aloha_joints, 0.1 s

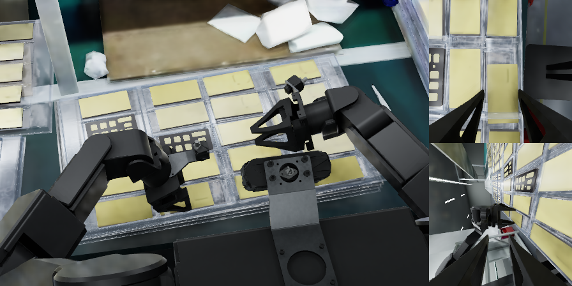R joints -33 25 35 -75 -114 -9 68, 472 -62 130, -1 97 -25, 0 -25 -97, 35. L joints 40 -27 -50 76 44 -53 -60, 432 89 31, 3 -46 -89, -100 -8 1, 60. Camera -355 150 1170, 62 -10 -78, -16 -99 0
[0.690, -0.465, -0.865, 1.322, 0.760, -0.920, -1.055, 0.60, -0.584, 0.437, 0.610, -1.311, -1.986, -0.149, 1.188, 0.35]

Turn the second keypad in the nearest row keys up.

[0.696, -0.472, -0.875, 1.324, 0.764, -0.919, -1.085, 0.60, -0.584, 0.437, 0.610, -1.311, -1.986, -0.149, 1.188, 0.36]
